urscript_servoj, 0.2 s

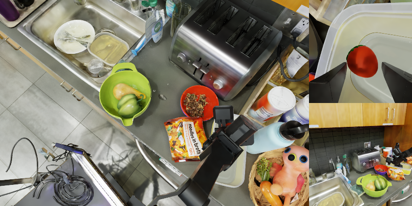R joints -10 108 59 -2 -7 45, 455 -55 34, 64 2 -77, -60 -61 -51, 51. Camera 173 35 742, 26 23 -94, 61 -79 -2
servoj([-0.1692, 1.8883, 1.0324, -0.0361, -0.1242, 0.7782])
rq_move(105)

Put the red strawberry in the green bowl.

servoj([-0.1816, 1.8908, 1.0182, 0.0008, -0.1433, 0.8696])
rq_move(102)
